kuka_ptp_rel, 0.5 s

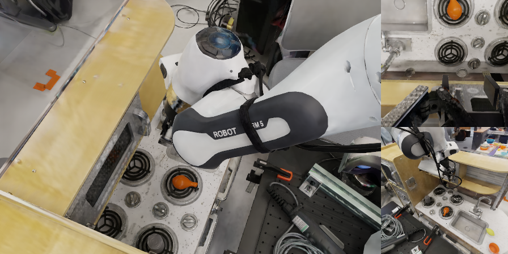R joints 35 14 -36 -133 24 159 -25, 586 -26 340, 26 3 -96, -7 100 1, 50. Camera 377 313 1044, 21 -45 -87, -91 -42 0

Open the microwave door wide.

PTP_REL {A1 -2.46, A2 4.54, A3 1.72, A4 7.23, A5 2.18, A6 -3.67, A7 -0.92}
GRIP(50.3)
